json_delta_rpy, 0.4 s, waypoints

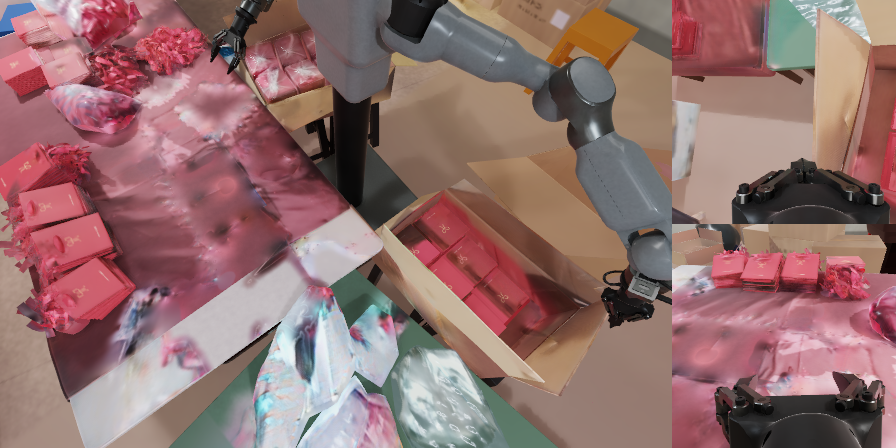R 301 -337 492, 80 20 -56, 24 -97 0, 89. L -121 956 408, 4 39 -92, 28 -89 -37, 0. Camera 502 707 1284, -22 -37 -90, -83 55 -2

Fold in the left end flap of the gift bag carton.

{"left": {"position": {"x": -7.2, "y": 6.0, "z": -6.3}, "rotation": {"roll": 0.9, "pitch": 0.4, "yaw": 0.0}}}
